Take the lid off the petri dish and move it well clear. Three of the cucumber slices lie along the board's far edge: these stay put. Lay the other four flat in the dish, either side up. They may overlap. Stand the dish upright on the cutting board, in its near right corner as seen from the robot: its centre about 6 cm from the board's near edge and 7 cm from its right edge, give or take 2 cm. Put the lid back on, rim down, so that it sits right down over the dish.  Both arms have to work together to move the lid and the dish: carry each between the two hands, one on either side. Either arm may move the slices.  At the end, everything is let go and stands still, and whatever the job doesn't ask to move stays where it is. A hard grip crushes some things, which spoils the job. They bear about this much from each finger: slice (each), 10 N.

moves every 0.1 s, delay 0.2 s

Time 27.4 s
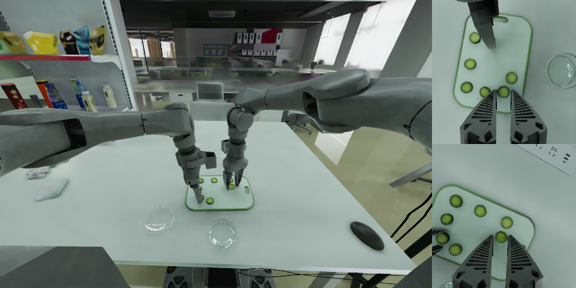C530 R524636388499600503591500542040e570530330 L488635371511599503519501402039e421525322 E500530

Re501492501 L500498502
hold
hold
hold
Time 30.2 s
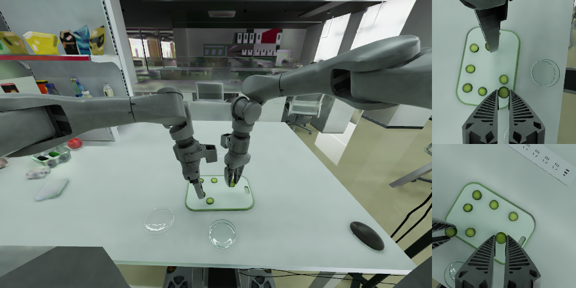C530 R523625380493600505583503556029e584517328 L491625365516599502517500401029e416518319 E500530

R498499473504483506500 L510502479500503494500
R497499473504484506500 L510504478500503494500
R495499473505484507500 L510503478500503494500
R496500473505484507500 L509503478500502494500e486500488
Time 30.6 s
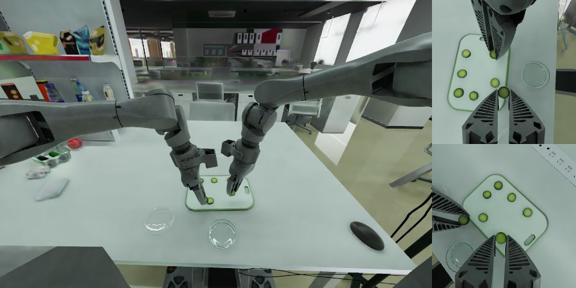C530 R522626368483598507567506574029e598515323 L494625357524597503513500401029e410520315 E500530

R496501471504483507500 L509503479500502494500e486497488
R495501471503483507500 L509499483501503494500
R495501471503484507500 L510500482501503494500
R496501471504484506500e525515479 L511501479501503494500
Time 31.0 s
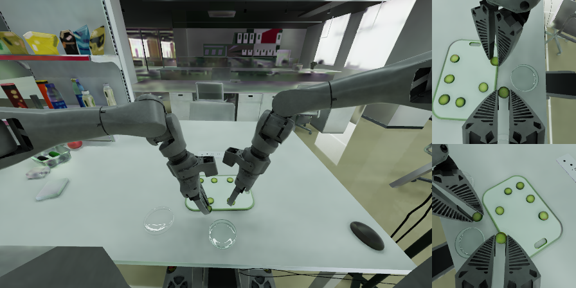C530 R520626356472596508546506588029e610517317 L498626348531595502510499400029e404521310 E500530

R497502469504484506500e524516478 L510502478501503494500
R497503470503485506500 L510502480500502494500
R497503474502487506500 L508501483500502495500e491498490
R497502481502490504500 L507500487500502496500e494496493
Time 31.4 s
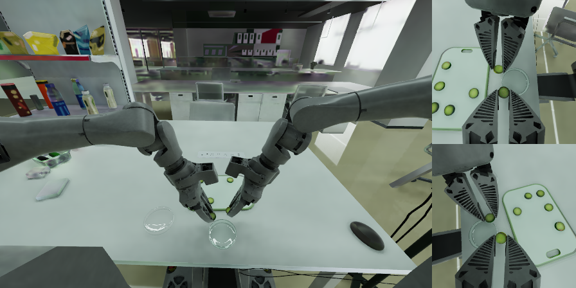C530 R519626344463593505524504597029e619521309 L502626341538592502506500400029e400523305 E500530

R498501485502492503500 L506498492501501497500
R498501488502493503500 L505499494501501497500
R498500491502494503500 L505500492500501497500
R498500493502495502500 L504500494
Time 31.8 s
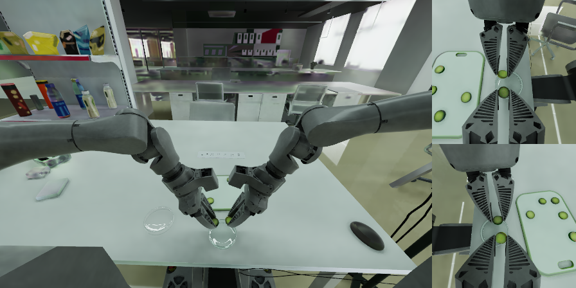C530 R518626337458591502511503599029e624523304 L504626336542591502504500400029e397523303 E500530

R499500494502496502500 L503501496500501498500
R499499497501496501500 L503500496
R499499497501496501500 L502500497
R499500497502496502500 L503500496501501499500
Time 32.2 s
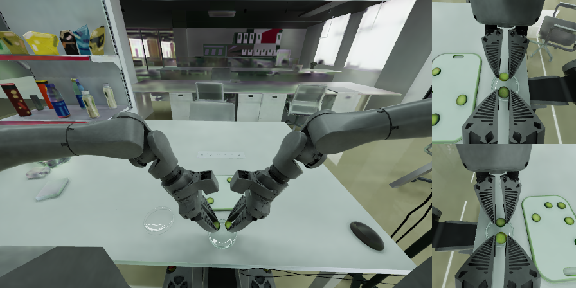C530 R517627332455589500503502600029e626524300 L505627333545589501503499400029e396523301 E500530

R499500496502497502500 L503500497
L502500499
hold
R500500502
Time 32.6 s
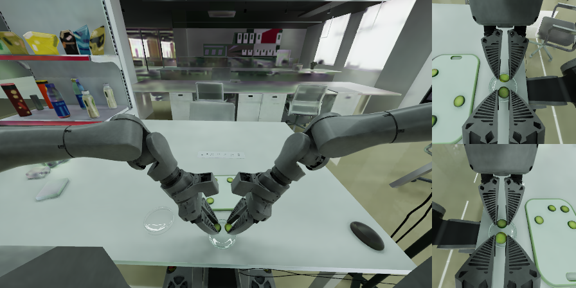C530 R517626330453588499499500600029e627525298 L505627331546589501502500400029e396524300 E500530

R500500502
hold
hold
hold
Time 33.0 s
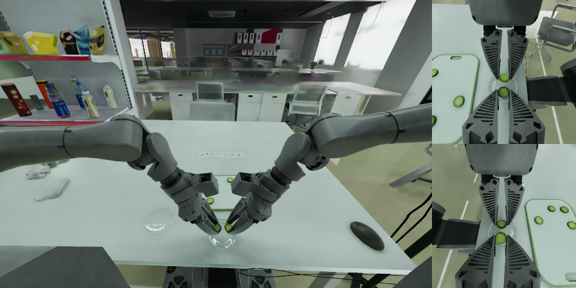C530 R517626331453588500499500600029e628525298 L506627331546589501502500400029e396524300 E500530

hold
R500504501 L500504502
R500509501 L500508501
R501516501 L500514501
R501520502 L500517502
R500518501 L500515501
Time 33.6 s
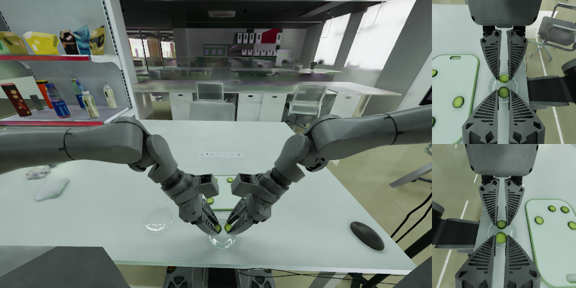C530 R517628331453588500498499600029e627526298 L506629332546589501502500400029e396525300 E500530

R500514500 L500512500
R500508500499500499506 L500507501500500499506
R500504501500500499506 L501503501500500499506
R501493501500500500505 L499493500
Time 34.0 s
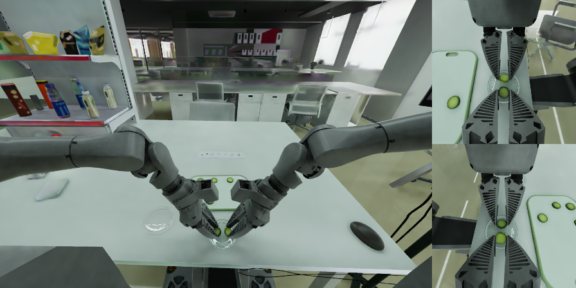C530 R517633331453588500498500600029e627528299 L506633332546589501502500400029e396527300 E500530

R501485500 L498485500
R497478510499503499509 L492478512499498503507
R492475519499505497509 L486477525498495505507
R490485526500506496506 L485486535499494506505
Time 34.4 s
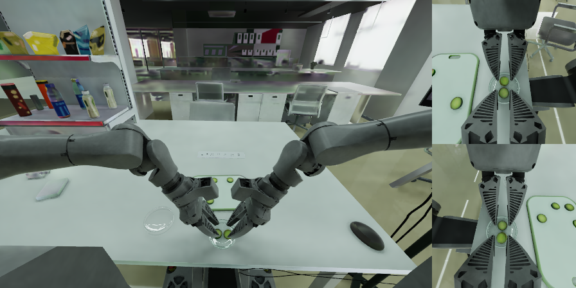C530 R517631332453588499499500600035e626526300 L506630333547588501502501400035e396525300 E500530

R489496526500506495500 L486496535499494506500
R489501525500506495500 L486500535499494506500
R492502513499504497500e485506516 L491500523499496504500
R492502513499504497500e484507514 L490500523499496504500
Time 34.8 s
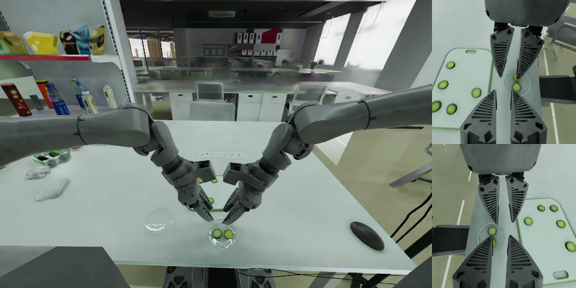C530 R514625340457590502506500600041e621523307 L501625344541591503508500400040e398522304 E500530

R491505516498505496500 L487501528499495505500
R488503521499506496500 L485501536499494506500
R491502513499504498500 L491501523499496504500
R491503512499504497500 L491501523499496504500
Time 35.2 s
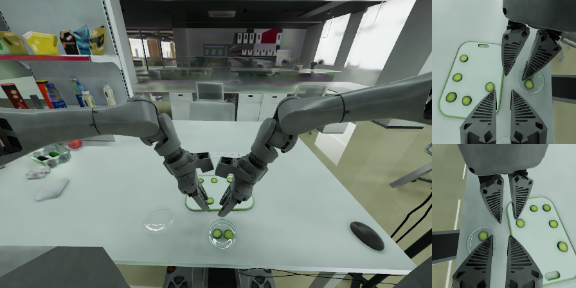C530 R509625349462593505513500599041e612524315 L496626356535594505516499401040e403520309 E500530

R489504517498505496500 L487503528499494505500
R487505522499505496500 L485503536499493505500
R491504513499504498500 L491502522499496503500e514488511
R491506509499503498500 L493503519500497503500e515488511
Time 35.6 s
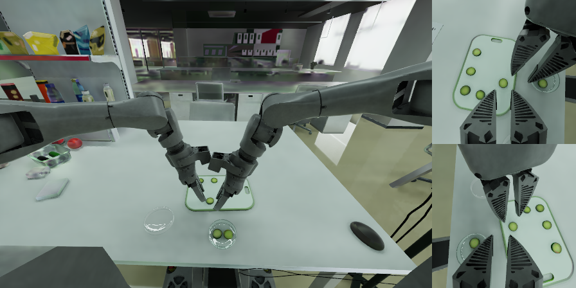C530 R506626356467594507520500598041e604524320 L492627367529596506523499403040e408518314 E500530

R492508511499504498500 L496502523500497503500
R491508512499504498500 L495504523500497503500
R492506508498503498500 L496504518500497502500
R493505506499502499500 L496504514500498502500
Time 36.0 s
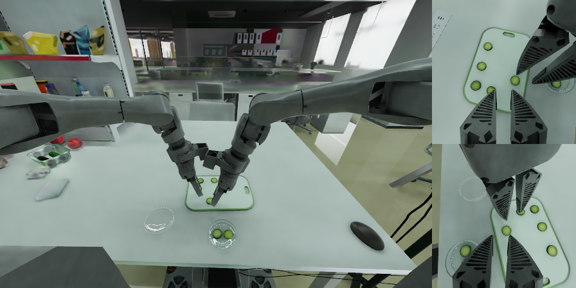C530 R503629362470595508525499597041e597525324 L488629375524597506528500404040e414515318 E500530

R494504503499502499500 L497503510499498502500
R495504502 L498502508
R495503502 L498502507
R496503502499501500500 L498502507500499501500e508492504
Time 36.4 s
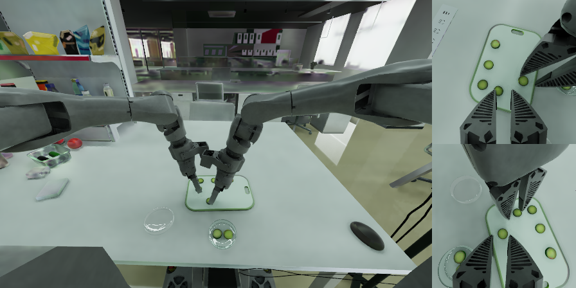C530 R501630365472596509527499596041e593526326 L487630380521597507531500405040e418515320 E500530

R496503503499502499500 L498502507e509491505
R496503503 L500498509500499501500
R496502501 L500499507
R497502499 L501500502
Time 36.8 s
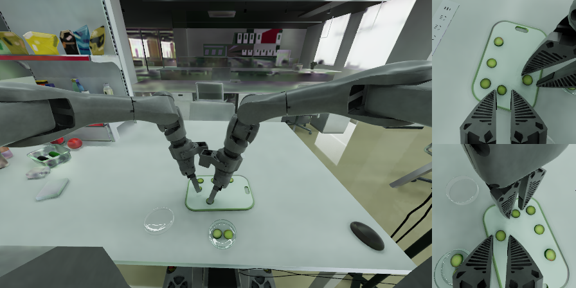C530 R500631367474596509529499596041e590526327 L485632383520598507532500405040e420514321 E500530

R498501499
R499501499
hold
hold
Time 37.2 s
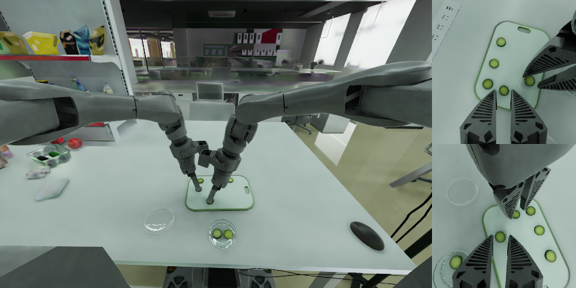C530 R500632367474596508529500596041e589527327 L485632384519598507532500405040e421513322 E500530

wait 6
R499503499 L501503500
R498506499 L501506499
R498507500 L502508499
R498507501 L501508500
R499506502 L501507500
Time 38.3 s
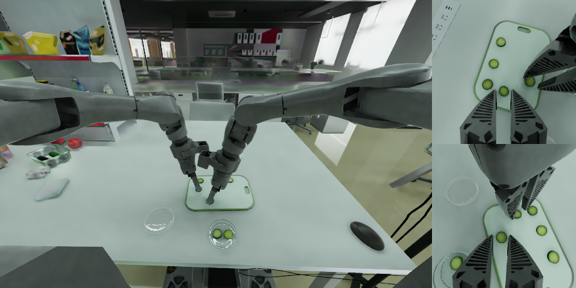C530 R499633366474596508529500596041e588528327 L485632384519598506532500405040e422513322 E500530

R500505502 L500506500
R501505501 L500505500
R501504501500500500492 L500503501501499500490
R501503501500500500492 L500502501501499500490e503495501
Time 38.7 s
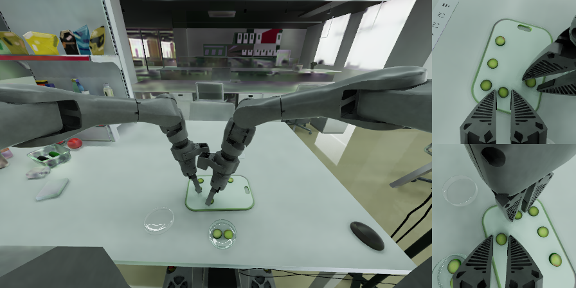C530 R499634367473596508529500596041e588529327 L486634384520598506532500405040e422514323 E500530

R501502500500500499495 L500501498500500500494e503494501
R501502500
R501502500
hold
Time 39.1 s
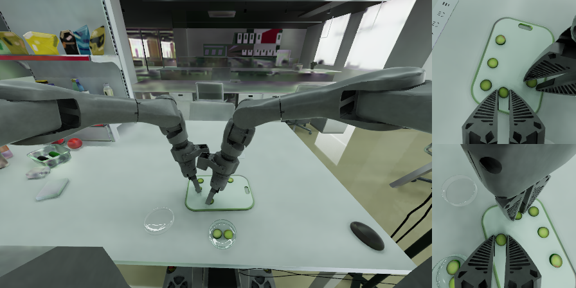C530 R498635367474596508529500596032e588529327 L486635384520598507532500405029e423513323 E500530

hold
R501500500500501500495 L499501500500500501494
R501500500500501500495 L499501500500500500494
hold
hold
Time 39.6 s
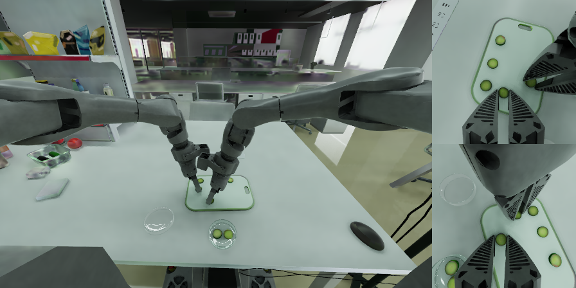C530 R499635367474596509530499596030e587529327 L486635384519598507532501405026e423513323 E500530

hold
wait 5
R499495500 L501495500
R499490500 L501490500
R501477501501499501500 L500478499
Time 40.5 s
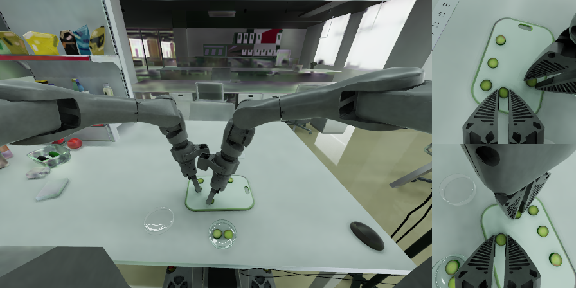C530 R499635367474596508530500595029e588528327 L486635384520598507532501405026e422513323 E500530

R502467502 L499468496
R510473495501496503500 L504474485500503497500
R517484488502493504500 L508485473501506495500
R517493493502495503500 L507494476501505495500
